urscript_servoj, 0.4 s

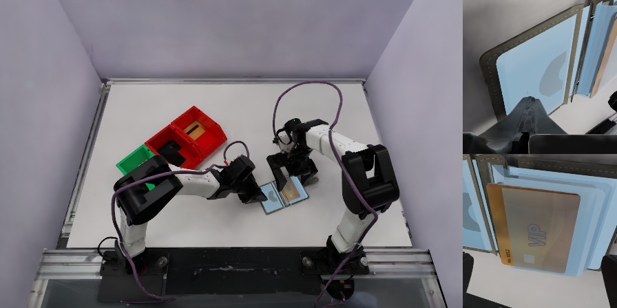R joints 18 103 67 -56 -10 -3, 251 -192 44, -7 16 -98, 36 -92 -18, 85. L joints -55 111 55 6 10 -80, 214 -100 16, 24 -62 -75, 29 -69 66, 0. Camera -166 12 948, 51 0 -86, 0 -100 0
servoj([0.3117, 1.7929, 1.1758, -0.9697, -0.1737, -0.0548]) # right
rq_move(1) # right
servoj([-0.9543, 1.9373, 0.9686, 0.1079, 0.1693, -1.4017]) # left
rq_move(255) # left

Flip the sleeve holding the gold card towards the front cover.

servoj([0.3270, 1.7992, 1.1722, -0.9631, -0.1750, -0.0405]) # right
rq_move(0) # right
servoj([-0.9531, 1.9408, 0.9718, 0.0881, 0.1726, -1.4031]) # left
